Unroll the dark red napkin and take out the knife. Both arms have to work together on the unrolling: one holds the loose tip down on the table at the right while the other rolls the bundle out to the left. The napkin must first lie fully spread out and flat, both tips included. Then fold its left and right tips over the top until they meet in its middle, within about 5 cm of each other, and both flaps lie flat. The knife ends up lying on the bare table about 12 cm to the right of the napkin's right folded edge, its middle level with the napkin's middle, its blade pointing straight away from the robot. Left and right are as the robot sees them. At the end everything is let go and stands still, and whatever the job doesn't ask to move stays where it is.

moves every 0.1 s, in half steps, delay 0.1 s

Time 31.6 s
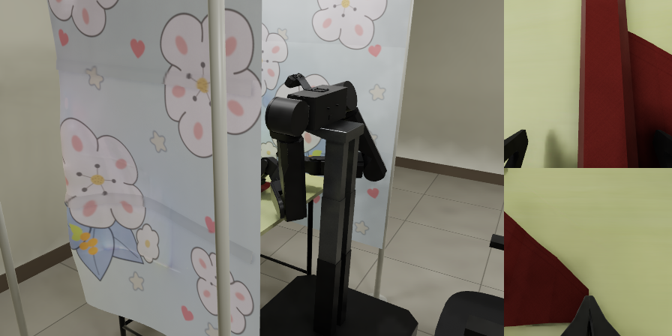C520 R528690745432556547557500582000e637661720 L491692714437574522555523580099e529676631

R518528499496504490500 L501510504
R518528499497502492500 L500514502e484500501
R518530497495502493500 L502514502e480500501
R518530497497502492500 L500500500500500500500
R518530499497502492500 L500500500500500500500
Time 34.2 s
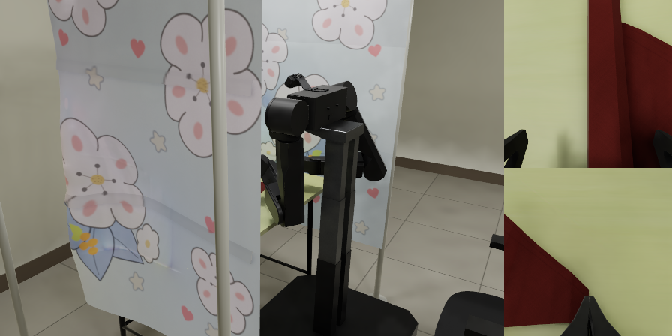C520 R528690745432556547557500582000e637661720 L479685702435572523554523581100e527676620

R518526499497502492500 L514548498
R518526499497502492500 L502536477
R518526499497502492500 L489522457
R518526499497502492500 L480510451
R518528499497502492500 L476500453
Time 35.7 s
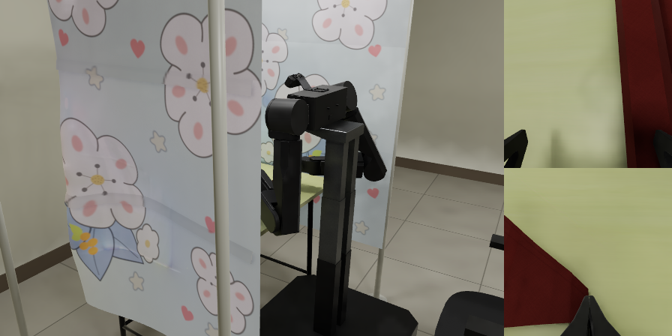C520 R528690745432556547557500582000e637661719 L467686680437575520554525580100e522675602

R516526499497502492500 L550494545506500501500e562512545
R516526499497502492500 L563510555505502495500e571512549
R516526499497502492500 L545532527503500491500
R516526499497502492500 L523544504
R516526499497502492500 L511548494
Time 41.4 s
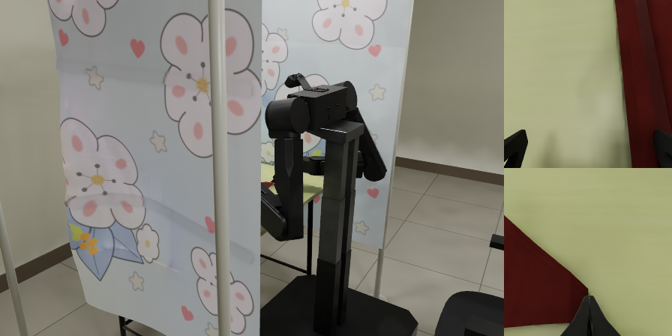C520 R528690745432556547557500582000e637661719 L455686655436573523555522581100e523668580

R516526499497502492500 L508482497
R516526499497504492500 L528486522
R516526499497504492500 L547502543
R516526499497502492500 L552518544
R516526499497502492500 L528526522
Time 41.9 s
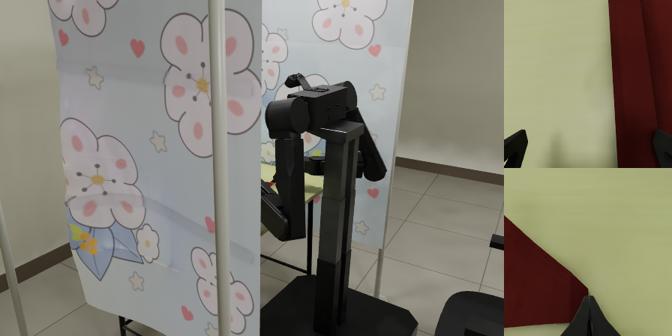C520 R528690745432556547557500582000e637661719 L462685661436573523555522581100e525669581

R516526499497502492500 L508534499
R516526499497502492500 L507548491493500497500
R516526499497502492500 L509552491493500495500
R516526499497504492500 L498540474495500495500e512494484
R516526499497504492500 L483528456495500495500e503486467
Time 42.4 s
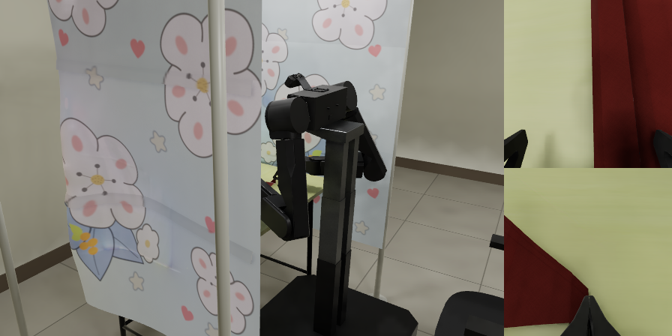C520 R528690745432556547557500582000e637661719 L462689662436572525556522580100e527669582

R516526499497502492500 L480520449495496497500
R516526499497502492500 L479512457494498499500
R516526499497502492500 L486514464493498497500
R516526499497502492500 L484512462
R516526499497504492500 L486506464
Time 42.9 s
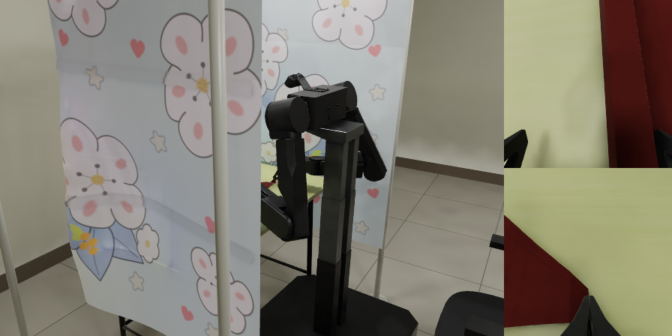C520 R528690745432556547557500582000e637661719 L459690657437573525556521580100e527668578

R516526499497504492500 L484502462494498501500
R516526499497502492500 L484498462496496501500
R516526499497502492500 L481496460494496501500
R516526499497502492500 L481498456494496499500
R516526499497504492500 L479498455492496499500
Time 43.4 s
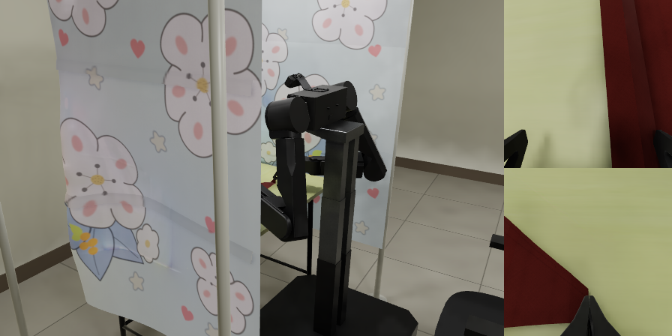C520 R528690745432556547557500582000e637661719 L457687654437573526557520580100e525666575

R516526499497504492500 L481498455492496501500
R516526499497502492500 L481502456494496499500
R516526499497502492500 L477510447493496497500
R516526499497502492500 L473516444494498499500
R516526499497502492500 L475520443492498499500
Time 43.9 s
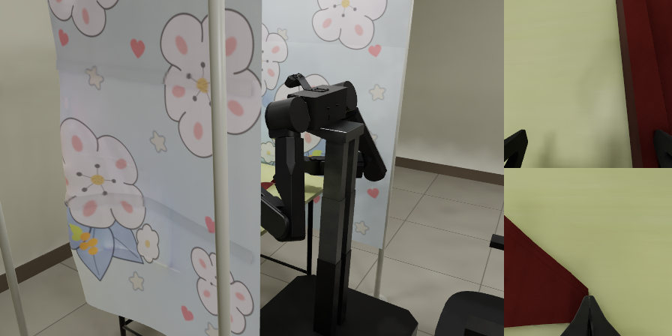C520 R529690745432556547557500582000e637661719 L452685647436572525555521581100e523663570

R516526499497502492500 L480524451491498497500
R516526499497502492500 L488520465493498497500
R516526499497502492500 L499498482495498497500
R516526499497504492500 L510480498
R516526499497504494500 L505478503
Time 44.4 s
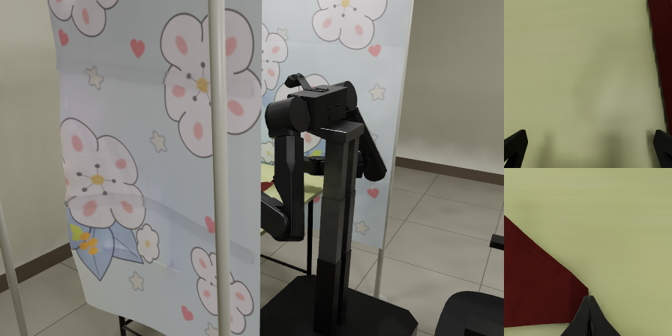C520 R529690745432556547557500582000e637661719 L452686643438575522555522581100e522661566

R516526499497502494500 L499484504
R516526499497502492500 L497498496
R516526499497504492500 L497500496
R514526500497502492500 L495498497
R514526500497502492500 L495498497
R514526500497502492500
R516526499497502492500
R516526499497504492500 L514502522
R516526499497502492500 L532506548
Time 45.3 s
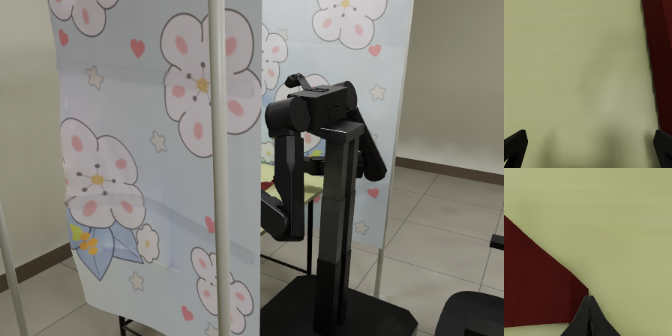C520 R529690745432556547557500582000e637661719 L453685643436574520554525580100e523662569

R514526500497502492500 L538508559
R516526499497504492500 L537504567506502497500
R514526500497502492500 L535502563
R514526498497502492500 L532506560506500497500
R514526500497502492500 L518518538506500497500
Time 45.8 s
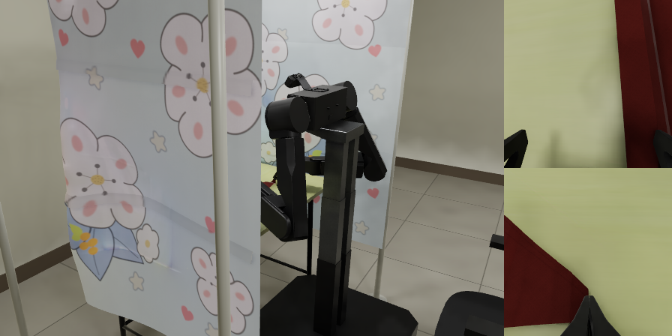C520 R529690745432556547557500582000e637661719 L462686656437575522555523580100e526667576

R514526500497502492500 L502526512
R514526500497504492500 L501538506
R514526500497502492500 L505540505
R514526500497502492500 L495532485
R514526500497502492500 L482522466
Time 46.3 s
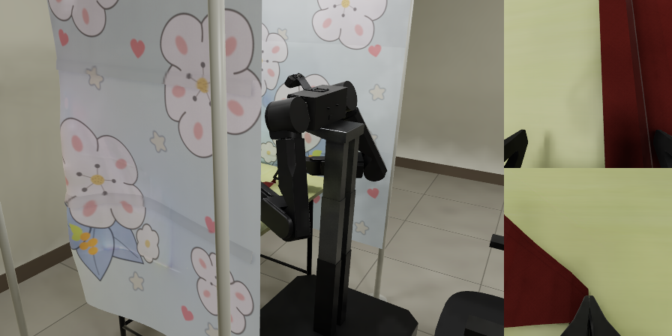C520 R529690745432556547557500582000e637661719 L461690658436573523555522581100e528668578

R514526500497502492500 L476512463
R516526499497502492500 L479512459
R514526500497502492500 L483514460496496499500
R514526500497502492500 L481512455494496499500
R516526499497504492500 L480508453492494499500
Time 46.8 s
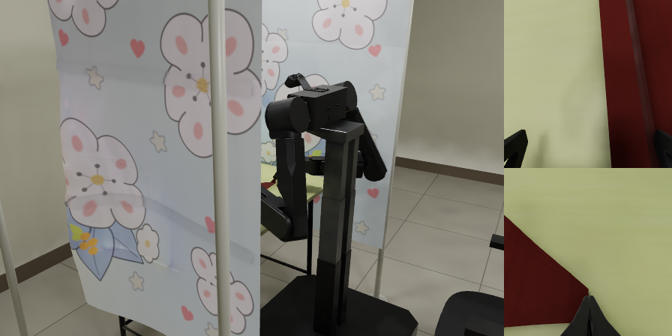C520 R528690745432556547556500583000e637661719 L458690656438573528558519579100e526666575

R516526499497504492500 L478504451492492499500
R516526499497504492500 L478506451492492499500
R516526499497504492500 L480508451490494500500
R516526499495504493500 L482510452491494497500
R516528499495504493500 L482510450491494495500
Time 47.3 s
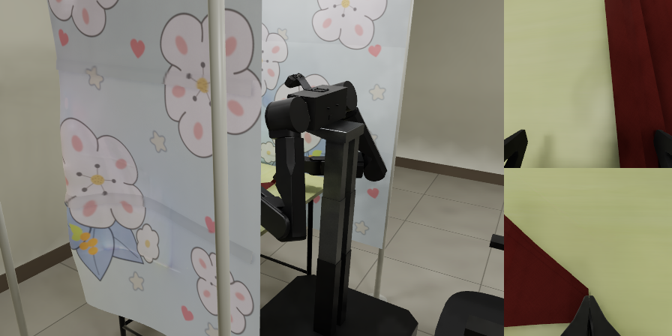C520 R528690745432556547556500583000e637661719 L455686652436572527557521580100e524664572

R516526499497504492500 L484510452491494495500
R516526499497504492500 L487510459493496495500
R516526499497504492500 L487518458495498495500
R514526500497504492500 L482520452
R514526500497504492500 L480522451493498497500
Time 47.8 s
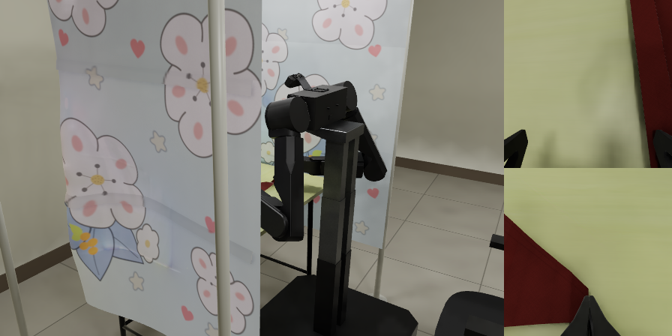C520 R529690745432556547556500583000e637661719 L449686642436573524555522581100e522661567

R514526500497504492500 L483520458
R514526500497502492500 L491518471
R514526500497502492500 L504500487
R514526500497504492500 L515480504
R514526500497504492500 L512478510
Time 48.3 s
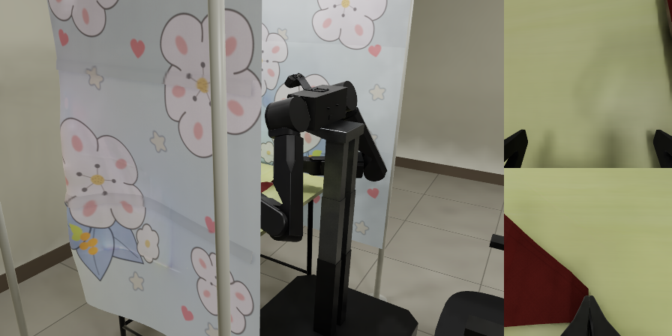C520 R529690745432556547557500582000e637661719 L449686638437575521555523581100e521658563

R514526500495502493500 L504484512
R514526500497502492500 L503500504
R514526500497504492500 L503502504
R514526500497504492500 L503502504
R514526500497502492500 L503502504
R514526500497502492500
R514526500497504492500
R514526500497504492500
R514526500497504492500 L520490509
R514526500497502492500 L537478518
R514526500497502492500 L548484549
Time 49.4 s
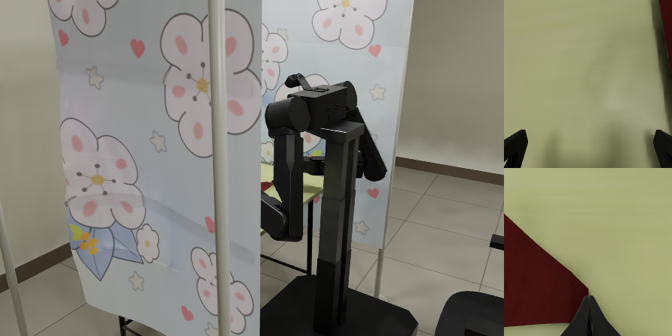C520 R529690745432556547557500582000e637661719 L452683640436575520554525580100e522660565

R514526500497504492500 L547498565506502501500
R514526500497504492500 L550512571506502497500
R514526500495502495500 L526522546
R514526500497502492500 L506534525
R514526500497504492500 L496550503
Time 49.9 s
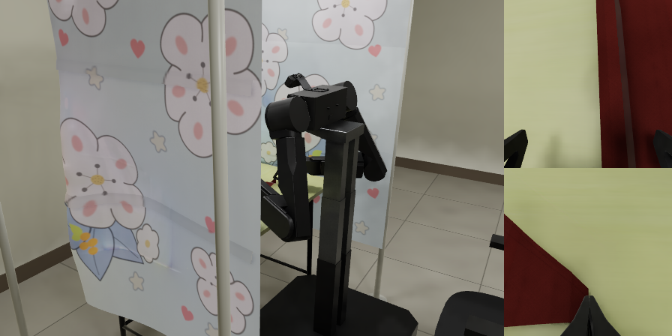C520 R529690745432556547557500582000e637661719 L460686651436573523555523580100e527665572

R514526500497502492500 L502556500
R514526500497502492500 L488542474
R514524500497502492500 L472524450
R514526500497502492500 L469510446494498501500
R514526500497502492500 L478510451492496501500
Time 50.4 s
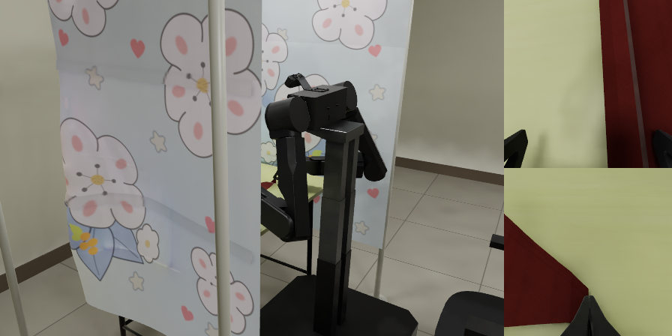C520 R529690745432556547556500583000e637661719 L456690648436573525556521580100e526663570

R514526500497504492500 L485514458495496497500
R514526500497504492500 L483512458495498497500
R514526500497504492500 L479512455494498499500
R514526500497502492500 L481508455494496499500
R514526500497502492500 L480506453490494500500
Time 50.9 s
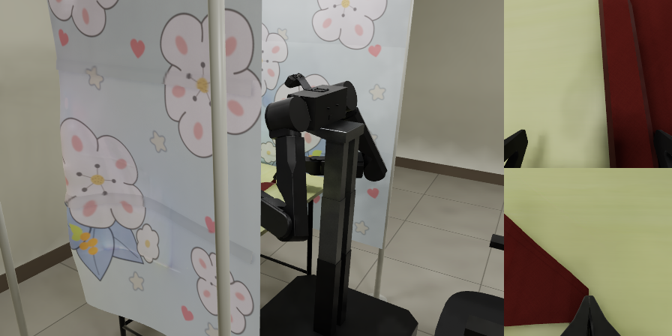C520 R529690745432556547556500583000e637661719 L454690646437573528558519580100e525661566

R514526500497504492500 L483506456491494497500
R514526500497504492500 L488506465493496497500
R514526500497504492500 L486502462494496499500
R514526500497502492500 L485500458494496499500
R514526500497502492500 L483502456494496499500
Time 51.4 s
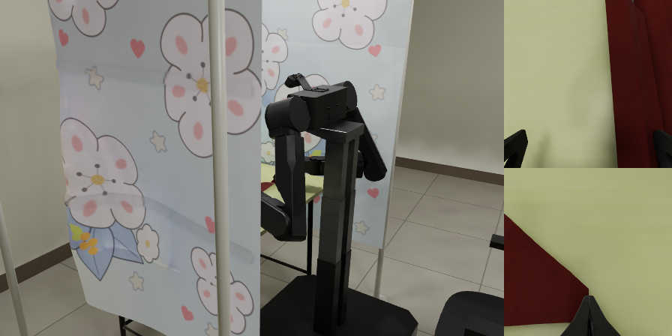C520 R529690745432556547556500583000e637661719 L451688641437573526557521580100e523658563

R514526500497504492500 L483502456494496499500
R514526500497504492500 L480510453494496499500
R514526500497504492500 L480516451493496497500
R514526500497502492500 L482522450493496497500
R514526500497502492500 L480526451493496497500
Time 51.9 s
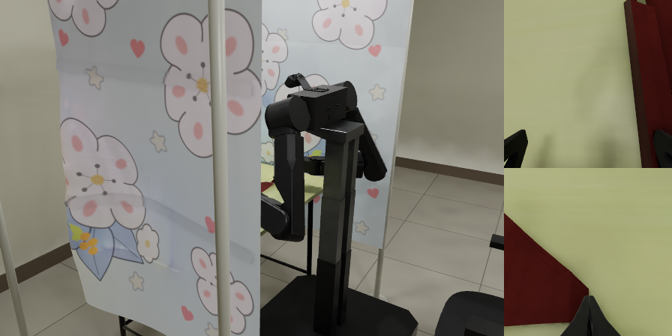C520 R529690745432556547557500582000e637661719 L447686635435572525555522580100e521655559

R514526500497504492500 L490498461493496495500
R514526500497504492500 L500466474493498495500
R514526500497502492500 L502464489
R514526500497502492500 L498474498e504498497
R514526500497504494500 L501498496e508502501
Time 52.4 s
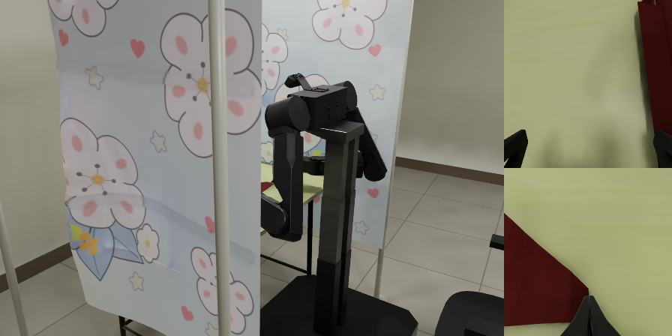C520 R529690745432556547557500582000e637661719 L445682631436573523555523580100e520652556

R514526500497504494500 L501502494
R514526500497502492500 L503504495
R514526500497502492500 L503504495
R514524500497504492500 L503504495
R514526500497504492500 L502502498
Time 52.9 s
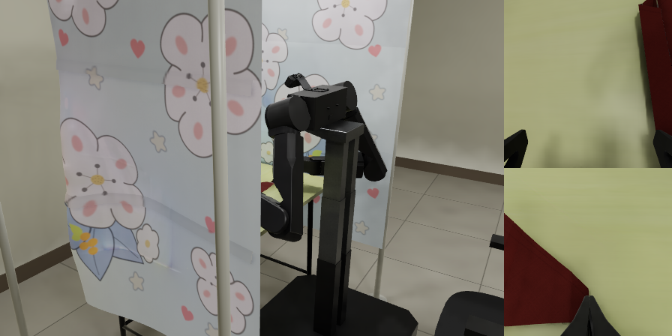C520 R529690745432556547557500582000e637661719 L445682631436574523555523580100e521653557

R514526500497502492500 L502502498
R514526500497502492500
R514526500497502492500
R514526500497502492500
R514526500497502492500
R514524500497504492500 L518502523
R514524500497504492500 L538504547
R514526500497502492500 L552504573
R514526500497502492500 L538498559504504499500
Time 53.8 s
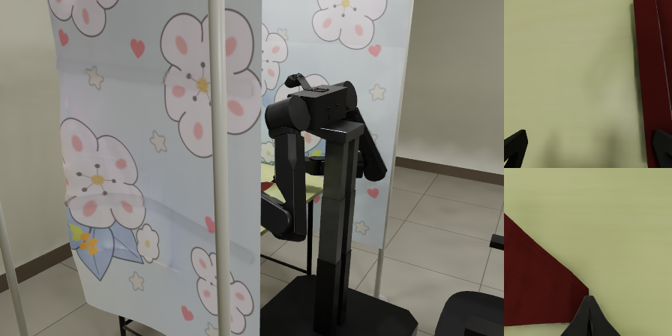C520 R529690745432556547557500582000e637661719 L452684635437575520554524581100e524655559

R514526500497502492500 L512512537
R514526500497502492500 L493522517
R514526500497504492500 L494540511
R514524500497502492500 L497550509
R514526500497502492500 L480540479
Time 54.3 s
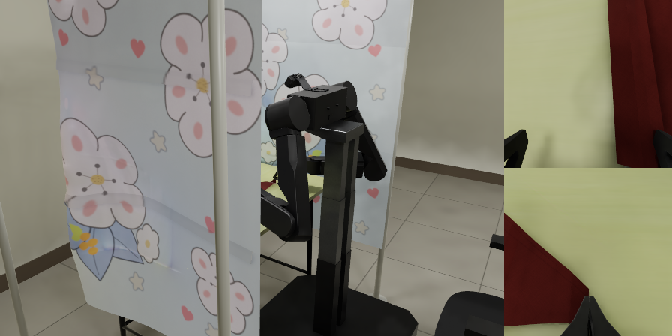C520 R529690745432556547557500582000e637661719 L455689641436573525556522580100e527658563

R514524500497502492500 L463530447495498497500
R514526500497502492500 L456516438494496499500
R514526500497504492500 L455510432488492504500
R515526504499504492500 L460518429486490500500
R515526504497504494500 L458520426486490500500
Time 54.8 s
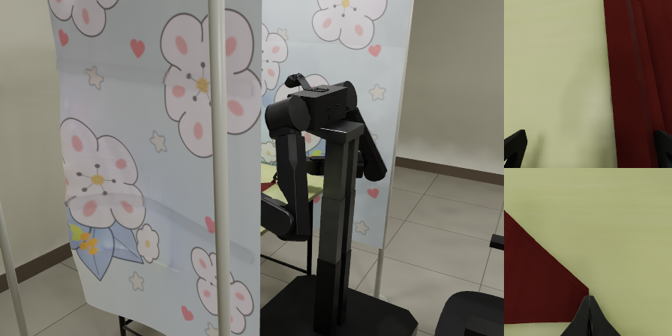C520 R528690744432557546556500583000e637661719 L452689640438572531559516579101e525656560

R517526503497504492500 L458520426484490501500
R517526507499506492500 L462520425484488499500
R517526507499506492500 L466524428483488497500
R517526507497506492500 L473526435485490496500
R517526507497506492500 L486530454489496494500
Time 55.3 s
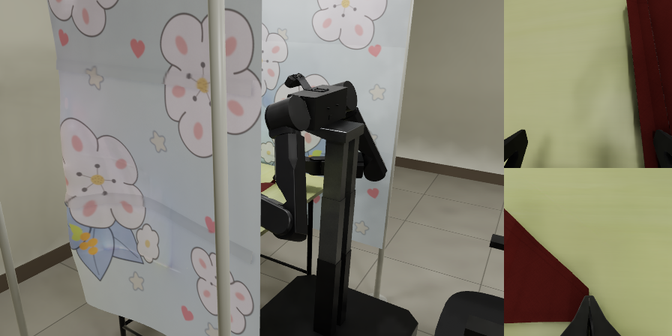C520 R528690744431557546556501583000e637661719 L445687630434572524554522581100e523653556

R517526507499504492500 L493514471493500495500
R517526505499504492500 L488500476
R517526505497504492500 L484496476
R517526505497504492500 L481500473
R517524505499504492500 L479506471
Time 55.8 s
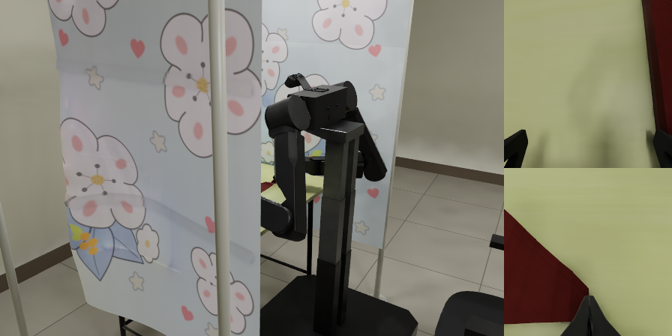C520 R528690744432557546556501583000e637661719 L443688625437574523555522581100e522649553

R515524506499504492500 L478510467
R515526506497504492500 L478510465
R515526506497504494500 L486474478
R515524506499504494500 L494442487
R517524505499504492500 L495442505
